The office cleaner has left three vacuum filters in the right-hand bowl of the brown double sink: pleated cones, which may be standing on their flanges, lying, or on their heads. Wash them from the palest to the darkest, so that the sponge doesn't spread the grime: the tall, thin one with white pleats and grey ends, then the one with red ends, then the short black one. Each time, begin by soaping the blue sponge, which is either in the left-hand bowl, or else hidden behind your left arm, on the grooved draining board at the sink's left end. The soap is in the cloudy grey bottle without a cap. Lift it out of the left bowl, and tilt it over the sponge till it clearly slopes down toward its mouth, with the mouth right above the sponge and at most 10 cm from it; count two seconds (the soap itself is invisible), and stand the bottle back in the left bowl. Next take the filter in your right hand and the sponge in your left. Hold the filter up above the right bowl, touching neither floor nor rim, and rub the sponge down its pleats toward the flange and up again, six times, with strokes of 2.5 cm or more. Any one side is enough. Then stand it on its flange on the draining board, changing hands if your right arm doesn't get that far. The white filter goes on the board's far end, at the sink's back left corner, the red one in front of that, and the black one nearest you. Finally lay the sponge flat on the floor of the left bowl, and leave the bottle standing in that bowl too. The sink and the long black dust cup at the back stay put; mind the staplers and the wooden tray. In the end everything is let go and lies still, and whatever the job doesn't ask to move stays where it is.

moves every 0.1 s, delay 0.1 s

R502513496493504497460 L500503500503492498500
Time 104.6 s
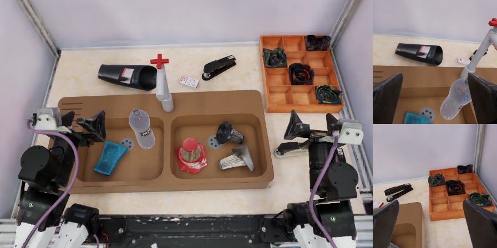C560 R566665354511481598599513492086 L422663357510494599598482489087

R505526493486509495460 L501505500507485496500
R500534489482509493466 L511515499507484494500
R501534486481509491493 L511520499506483493500
R505531484482511491500 L506518500506480491500
R513521487487513492500 L498509501505482491500
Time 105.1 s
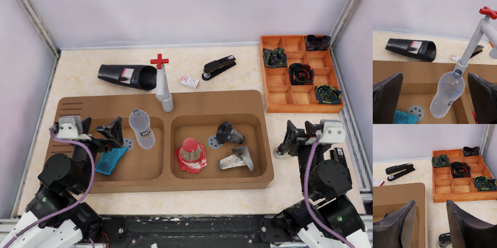C560 R560676352506497600600507494042 L432671356508492599598481490087

R510518488488511493500 L501514502503484493500
R503518489488507493500 L505517501501487494500
R494520488487504494500 L513526500499490495500
R494516490489502496500 L515525500497493497500
R496516491489504496500 L511527501496492500500
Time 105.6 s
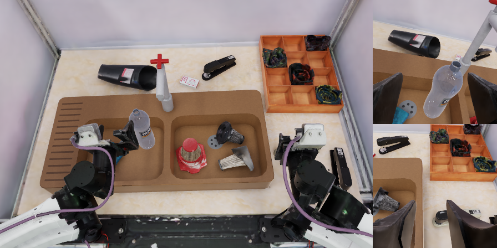C560 R555685348505513599600495496042 L439681356496493600598478502087

R498515492489505497500 L509528501496492501500
R493516491488503497500 L513536501495493503500
R492513492490501497500 L511533500495494503500
R494515492490502497500 L511533502495494503500
R494514492490503497500 L510532502495494503500
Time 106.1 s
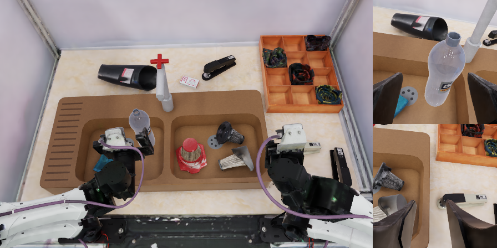C560 R549694345504528596599488500042 L445694358490501599599489510087

R490515491489502497500 L512536504494493504500
R492511493490502497500 L510530503495494503500
R488517491488501496500 L512527503496494503500
R484522489484500495500 L513522504497494501500
R484517490487500497500 L511514503498495500500
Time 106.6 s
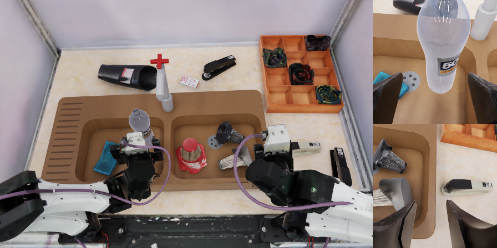C560 R545702343506542591598480503042 L449709359484509598599502516087

R483520490485500495500 L506508501499496500500
R485518490487500497500 L501499499501497498500
R485516490487500497500 L499495499502497498500
R488509492491500499500 L500495499502498498500
R490508493492500498500 L500495499
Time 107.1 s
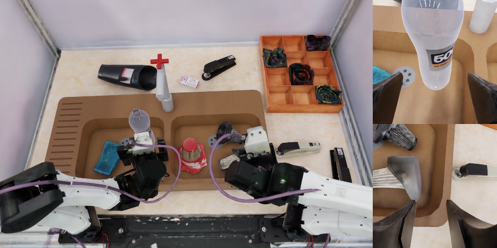C560 R538711339509557581596472509042 L451713360482511598598504518087

R492506494493500499500 L500495499
R492504495494500499500 L500496500
R493503496495500499500 L500497500
R493502497496500499500
R493501497496500499500
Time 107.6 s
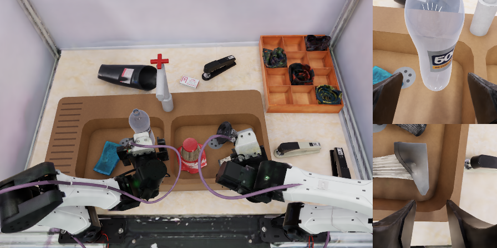C560 R535717337511565575594468513042 L451712359480510597598503520087

R493501497496500499500
R492500498496500499500
R494498499
R495496500
R497494501
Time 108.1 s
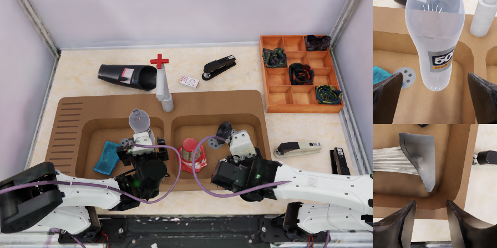C560 R534720336513569571593466516042 L451712359480510597598502520087

R497493501
R497493501
R497493502
R498494501
R501496500
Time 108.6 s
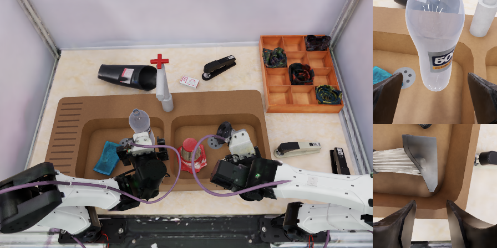C560 R533719336512569571593468515042 L451712359480510597598502520087

R503498500
R503499500
R502499500
hold
hold
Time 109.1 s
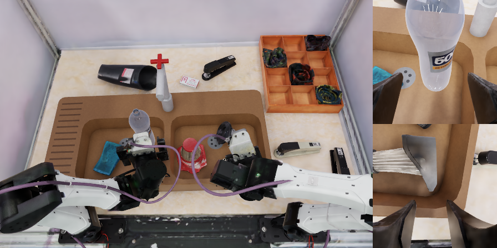C560 R533718336512569571593468515042 L451712359480510597598502520087

hold
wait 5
L500499514
L500497524501502499500
L500497527
L499499528501502500494
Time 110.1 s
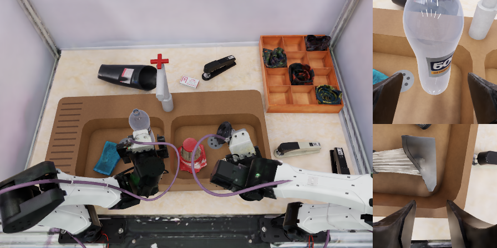C560 R533718336513569572593467515042 L451712363480510597598501520087

L501499523501503500494
L500500522501502500490
L499500520500501500494
L500501517
L500501515
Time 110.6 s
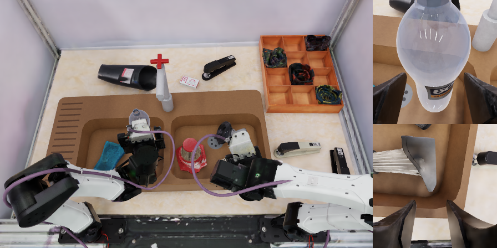C560 R533718336513569572593467515042 L450712371481510598598501519076

L500502511
L499503510
L498502510
L497503512500499501500
L497502510
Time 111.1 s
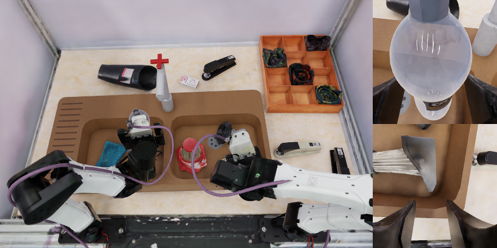C560 R533718336513569572593467515042 L449712373481511598598501519076

L499502507500500501494
L499501504501500501494
L498501504501500501488
L498501504500500501488
L497502503500500501488
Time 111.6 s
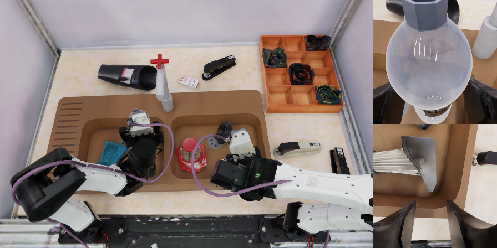C560 R533718336513569572593467515042 L449712375481510598598501519062

L498502502500500501488
L499502501500500500488
L500502500500500500488
L499502500499500500488
L499502500499500500494
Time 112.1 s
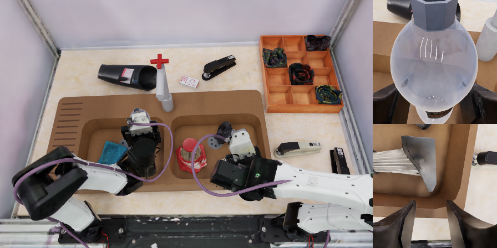C560 R533718336513569572593467515042 L449712375480509598598502519056

L499502499499500500494
L499502499499500500494
L499502499499500501504
L499502499
L499502499
L499502499
L499502499
L499502499
L499502499
L499502499
L499502499
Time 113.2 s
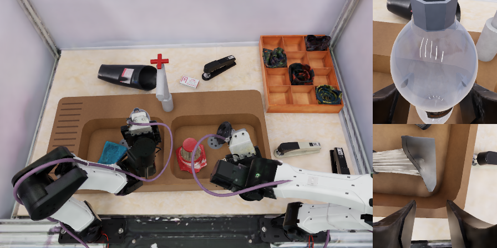C560 R533718336513569572593467515042 L449712376481510598598501519056

hold
hold
hold
L495501494491499502490
L490499488483499503490
L493478489484499495490
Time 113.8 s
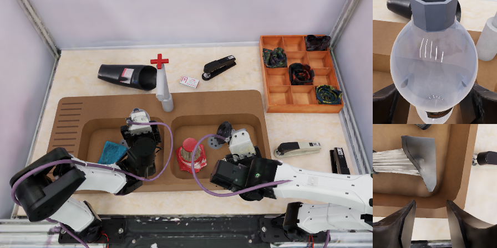C560 R533718336513569572593467515042 L449712375481513597598502519056

L497458493489498485490
L501462494494497476490
L502476492495497472490
L498498486493498471490
L497508483492498470490
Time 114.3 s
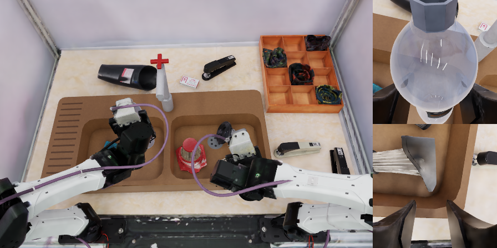C560 R533718336513569572593467515042 L446702371483528594597488521056

L497506483492497468490
L498506482492497467490
L499506483490497468490
L500505485489497468490
L503500487490497468490
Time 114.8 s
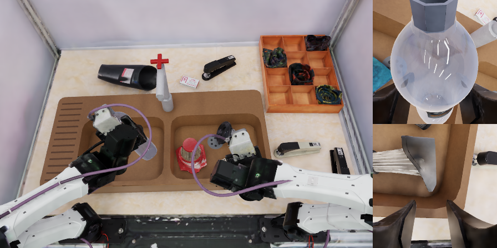C560 R533718336513569572593467515042 L442705364492545589588461528056

L505496489490496467490
L508495490491496467490
L510494491492496467490
L512496491493496467490
L513498491494496467490
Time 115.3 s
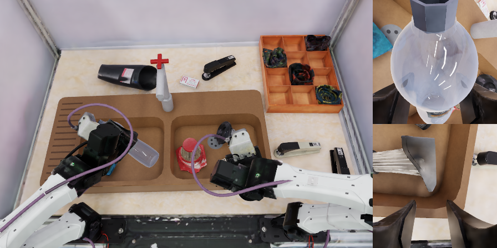C560 R533718336513569572593467515042 L440708358503560580568440542056

L514505490493497469490
L515509489492497470490
L518506490493499469490
L519503492493500468490
L518495495494501467490
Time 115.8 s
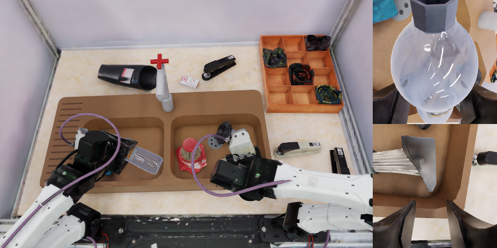C560 R533718336513569572593467515042 L441715350521569570541429558056

L518490498495501467490
L517482502497502467490
L516478504498503467490
L514474508500504468490
L513471510502504468490
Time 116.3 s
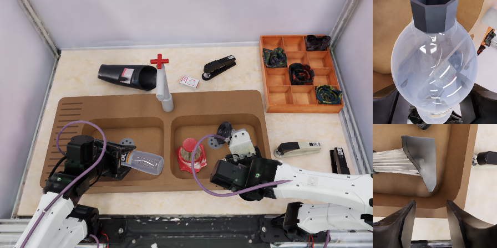C560 R533718336513569572593467515042 L442716348540567562512429569056

L511476510503504474490
L508480509503503479490
L505483510504502484490
L504485510505501487490
L504486510506502491490
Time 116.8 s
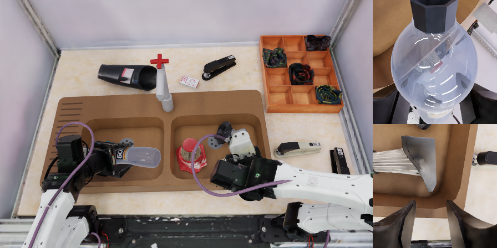C560 R533718336513569572593467515042 L442715348552562559495433574056

L505486509508502494490
L505485510509503496490
L504485510509502497490
L503486509509502498490
L503487509508502498490
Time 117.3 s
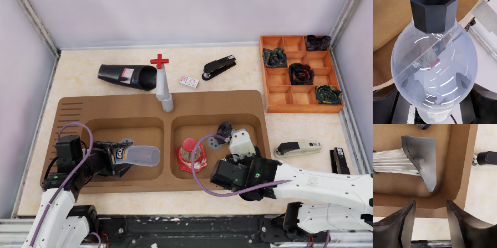C560 R533718336513569572593467515042 L443714349556559558492434575056

L502490508507501499490
L501492507506501500490
L500495505504500500490
L500497503
hold
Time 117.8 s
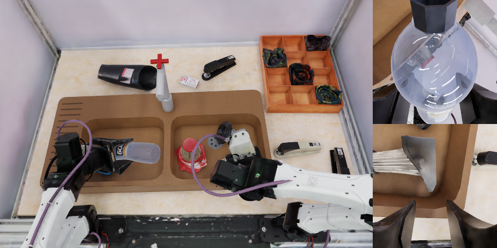C560 R533718336513569572593467515042 L443711351557555561492430571056

hold
hold
hold
hold
hold
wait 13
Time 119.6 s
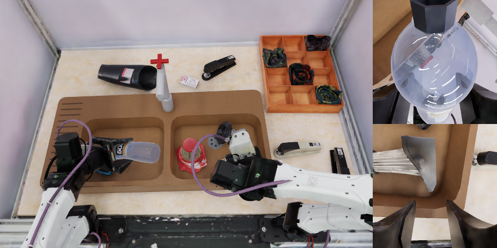C560 R533718336513569572593467515042 L443711351557554561492429570056

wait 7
L496505501502498508490
L493511502503497517490
L492511502506497524490
L493509502508498528490
L492503505511498530490
L491498508513498531490
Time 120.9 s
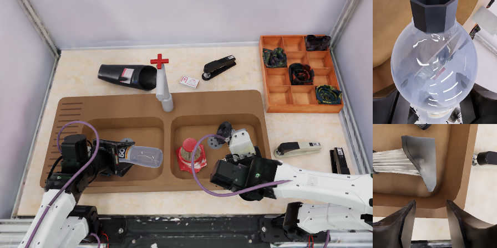C560 R533718336513569572593467515042 L443716350545564562505428570056

L491491511515499531490
L491484514518500530490
L492477518519501529490
L492473520520502529490
L493465524521503528490
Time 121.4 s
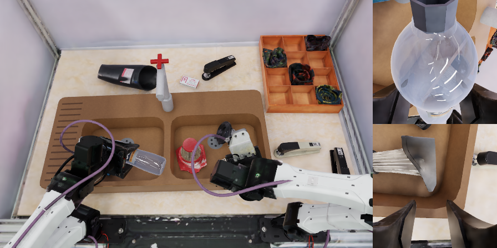C560 R533718336513569572593467515042 L443717350527567569533426559056

L494461527521504528490
L494460528522504527490
L495458528522504527490
L495460527523504526490
L496459527524504525490
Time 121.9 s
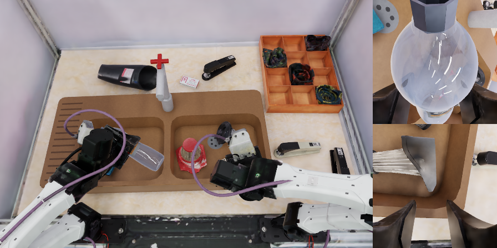C560 R533718336513569572593467515042 L443710356514561578560432542056

L497462526524503525490
L498464524523503525490
L500464524523503525490
L500463524524503524490
L501461527524503523490
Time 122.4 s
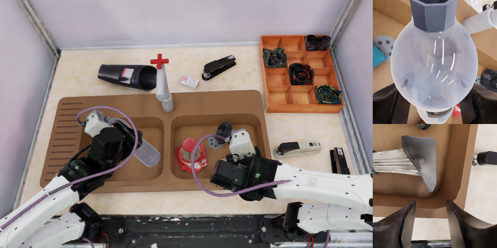C560 R533718336513569572593467515042 L443707361504550587582449525056

L503460529525503523490
L503461533524502523490
L504461535523502524490
L504458539524502522490
L505454541525501520490
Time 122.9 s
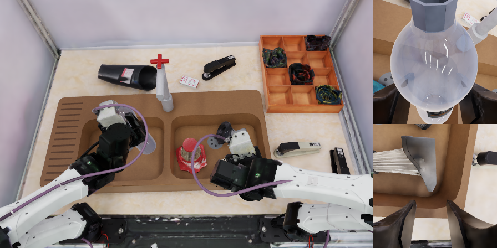C560 R533718336513569572593467515042 L445701369500533595596472510056

L503470536523501517490
L501488530521500515490
L498496521517499510490
L497506512513499508490
L497501508512498504490
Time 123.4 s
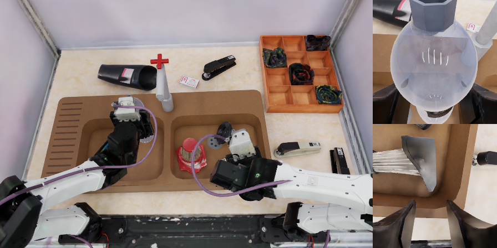C560 R533718336513569572593467515042 L448704378500520598600495501056

L497498507511498501490
L497499505509498500490
L497497505508498500490
L498495505508498499490
L498494505508498499490
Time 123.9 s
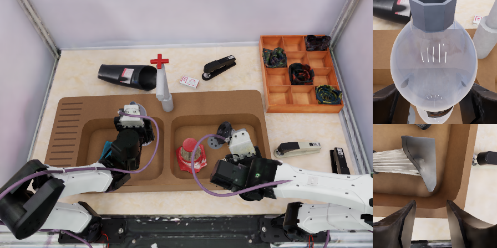C560 R533718336513569572593467515042 L447712379500517599600501500056

L498492504507498499490
L498494503506498499490
L497497502504498500490
L497500502504498501490
L496502501503498501490
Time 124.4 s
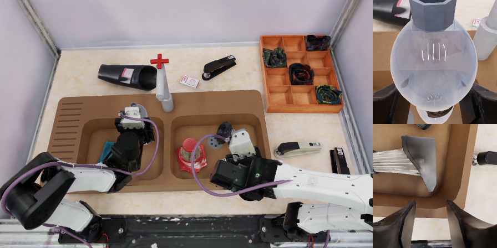C560 R533718336513569572593467515042 L447712380500512599600500500056

L496502500502498501490
L496502499
L496502499
L496502499
L496502499
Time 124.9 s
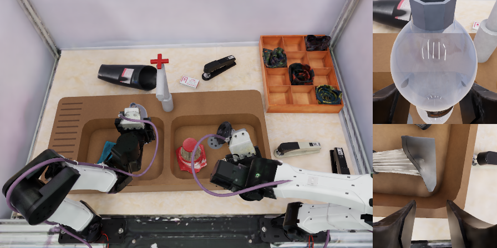C560 R533718336513569572593467515042 L447712380499510599600499501056

L496502499
L496502499
L496502500
L496502500
L497502500
L499502499
L499502499
